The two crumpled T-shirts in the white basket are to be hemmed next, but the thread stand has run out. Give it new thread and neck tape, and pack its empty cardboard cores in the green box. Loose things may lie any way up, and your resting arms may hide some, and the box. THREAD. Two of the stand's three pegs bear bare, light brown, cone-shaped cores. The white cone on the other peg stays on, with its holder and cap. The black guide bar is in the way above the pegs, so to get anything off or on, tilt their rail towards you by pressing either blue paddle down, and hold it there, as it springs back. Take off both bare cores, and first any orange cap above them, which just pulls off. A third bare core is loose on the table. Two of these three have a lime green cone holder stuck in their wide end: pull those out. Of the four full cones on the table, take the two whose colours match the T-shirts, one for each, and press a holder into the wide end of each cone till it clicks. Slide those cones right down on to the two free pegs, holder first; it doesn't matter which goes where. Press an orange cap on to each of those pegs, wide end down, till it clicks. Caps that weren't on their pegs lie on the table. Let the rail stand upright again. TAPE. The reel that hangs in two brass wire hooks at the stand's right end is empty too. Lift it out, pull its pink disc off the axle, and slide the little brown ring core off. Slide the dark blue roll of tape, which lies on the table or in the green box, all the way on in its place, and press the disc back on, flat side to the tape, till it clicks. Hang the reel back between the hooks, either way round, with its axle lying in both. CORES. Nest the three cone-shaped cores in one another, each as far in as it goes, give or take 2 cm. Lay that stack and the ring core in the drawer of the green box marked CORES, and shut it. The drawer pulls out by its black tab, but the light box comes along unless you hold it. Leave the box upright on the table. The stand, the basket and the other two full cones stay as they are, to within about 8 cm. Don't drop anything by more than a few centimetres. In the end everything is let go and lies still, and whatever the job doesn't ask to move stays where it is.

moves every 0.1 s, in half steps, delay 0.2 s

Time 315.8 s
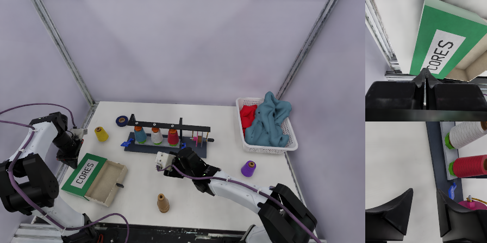C551 R494692347437556553525450583045 L386688339502600502600498497000

R588508522512502481500
R582504521512500481500
R582504521512498481500
R592506523514498481500
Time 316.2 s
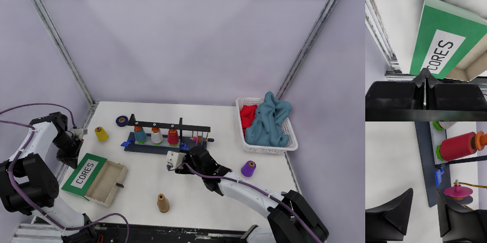C551 R507692353443556560522440577045 L386688339502600502600498497000

R579506517511498483500
R575504516512496484500
R573500520514496485500
R584502524515496484500
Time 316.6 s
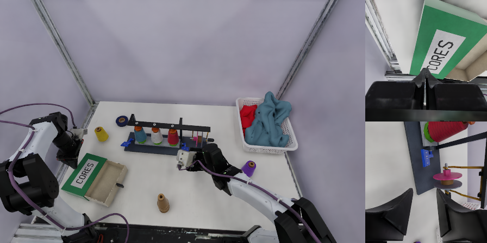C551 R520690357448555565519433572045 L386688339502600502600498497000

R573502520513498487500
R567498521513496487500
R562498518515494488500
R565500517513494487500
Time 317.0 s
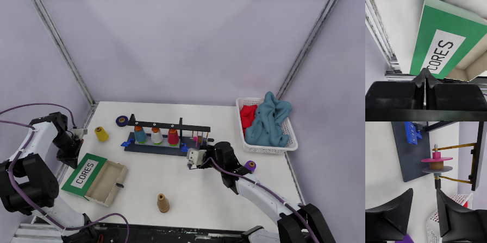C551 R532689362453553570515426565045 L386688339502600502600498497000

R563502516512496489500
R543502511508494491500
R523508512506494494500
R513514513503494495500
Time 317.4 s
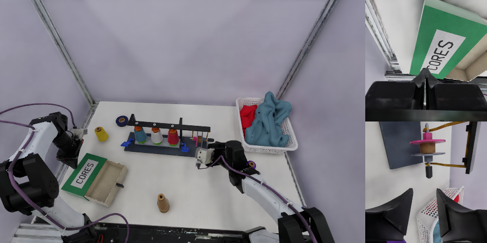C551 R542688366456550574510420559045 L386688339502600502600498497000

R508520514
R509528515497498498500
R509526515
R508520517498500499500
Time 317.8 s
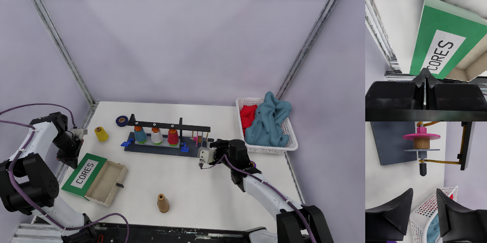C551 R543688369455548575507418557045 L386688339502600501600498497000

R507516519
R508512517500500500500
R506508513
R505504510
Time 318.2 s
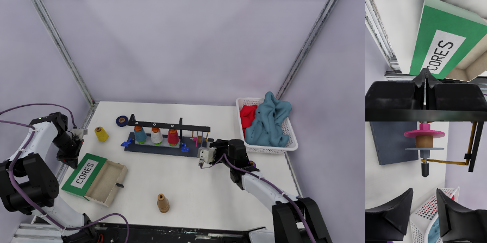C551 R544691371456549575506418557045 L386688339502600501600498497000

R503502507
R504506505
R505506503
R505508503
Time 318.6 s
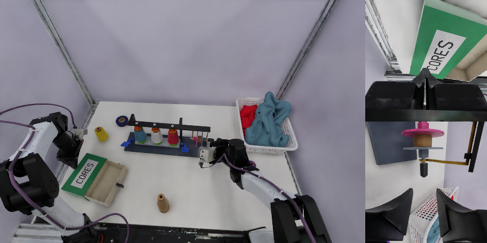C551 R544690372456548576506417555045 L386688339502600501600498497000

R505506503
R501504503
hold
hold
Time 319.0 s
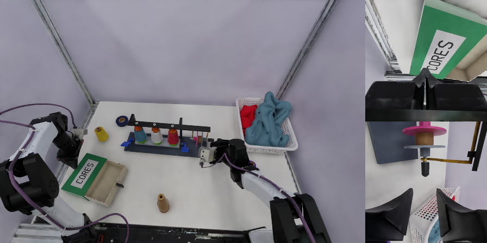C551 R545692372456549575506418557045 L386688339502600501600498497000

hold
hold
R501504498
R502504497
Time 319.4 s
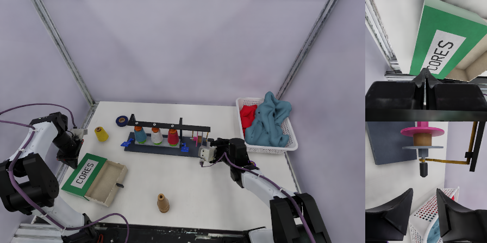C551 R544691372455548576506417556045 L386688339502600501600498497000

R501504498
hold
hold
hold
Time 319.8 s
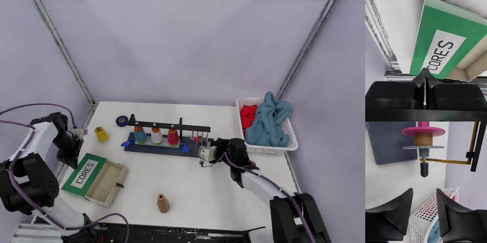C551 R544691372455549575506418557045 L386688339502600501600498497000

hold
R490508515
R479518529500498500500
R480516528
R481512530
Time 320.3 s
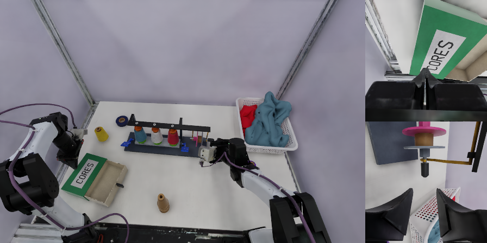C551 R544693373455550574506419558045 L386688339502600501600498497000

R478498531508500503500
R474494538512500503500
R476492530511500502500
R481492523511500502500
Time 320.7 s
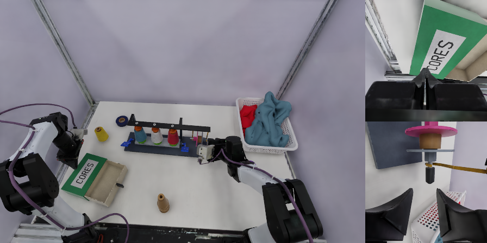C551 R543697377455552573506420560045 L386688339502600501600498497000

R483490520511500502500
R481490523511500502500
R482494522509500501500
R480494521509500501500
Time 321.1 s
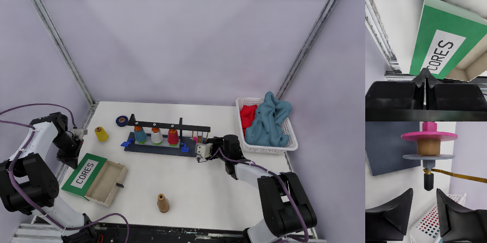C551 R541699380455551573506420560045 L386688339502600501600498497000

R482494522509500501500
R484492518509500501500
R485490512507502500500
R487486509507502500500
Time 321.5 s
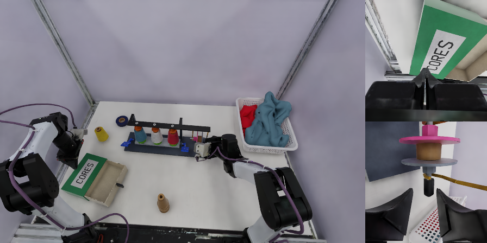C551 R540701382455551573505420559045 L386688339502600501600498497000

R489484507509502501500
R489484507508500503500
R490486505506500502500
R491490504
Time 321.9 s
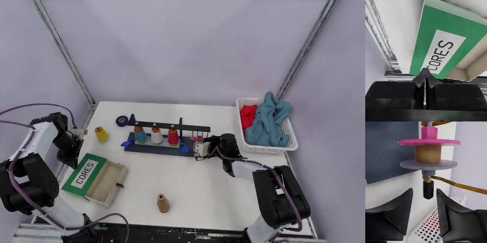C551 R540700383455550574506419559045 L386688339502600501600498497000

R493492503
R498494503
R501496503
hold
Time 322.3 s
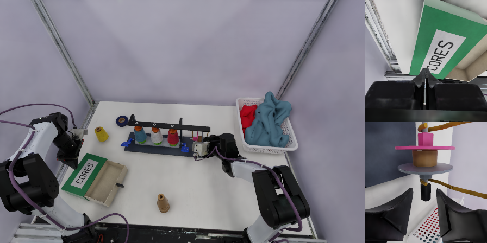C551 R538699383454549574506418557045 L386688339502600501600498497000

hold
hold
hold
hold
